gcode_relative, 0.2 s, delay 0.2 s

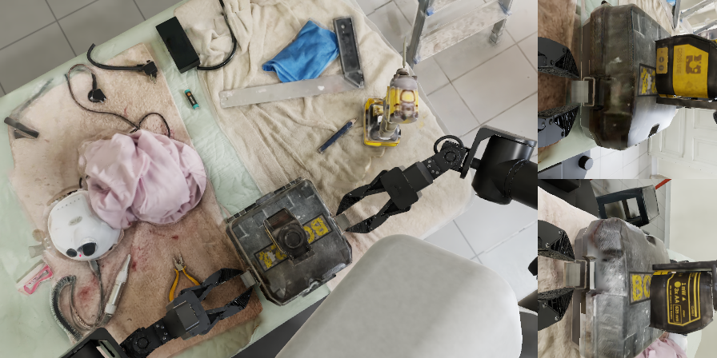R 208 -163 28, 2 87 -49, 100 -1 1, 34. L 210 89 25, 0 -87 -50, -100 1 -1, 34. Camera 196 35 1076, 16 -10 -98, -52 -86 0

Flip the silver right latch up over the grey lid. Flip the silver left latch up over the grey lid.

T1 G91 G1 X0.0 Y0.1 Z1.3 A-3.4 B0.2 C0.0 S0.0
T2 G91 G1 X0.0 Y0.2 Z1.5 A3.7 B0.0 C0.0 S0.0
